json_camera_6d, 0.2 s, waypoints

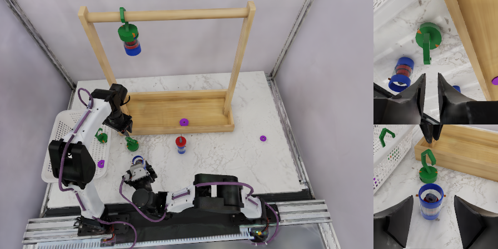R -196 169 882, -36 -77 52, 93 -35 12, 60. L -262 34 946, -11 45 89, 45 -77 44, 16. Camera 965, -1 -50 -87
{"right": {"position": [-0.196, 0.169, 0.882], "rotation": [-0.090, -0.531, -0.842, 0.928, -0.352, 0.123], "gripper": 0.060}, "left": {"position": [-0.262, 0.034, 0.946], "rotation": [-0.884, -0.453, 0.116, 0.454, -0.772, 0.444], "gripper": 0.016}}

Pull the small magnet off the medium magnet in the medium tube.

{"right": {"position": [-0.197, 0.167, 0.877], "rotation": [-0.072, -0.526, -0.847, 0.928, -0.347, 0.136], "gripper": 0.060}, "left": {"position": [-0.252, 0.052, 0.922], "rotation": [-0.676, -0.680, 0.286, 0.735, -0.588, 0.338], "gripper": 0.016}}
